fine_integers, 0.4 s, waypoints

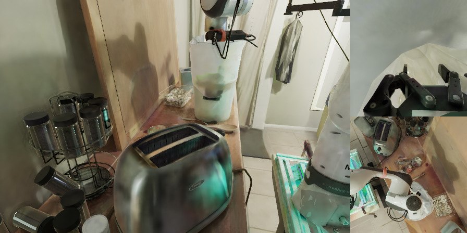R 370 -349 188, 0 0 -100, 86 51 0, 67. Camera 266 517 406, 28 -86 -43, -96 -29 -3
37035,-34943,18818,-15526,-27296,15,6678

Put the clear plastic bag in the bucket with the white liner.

37203,-34853,18979,-15512,-27317,14,2676
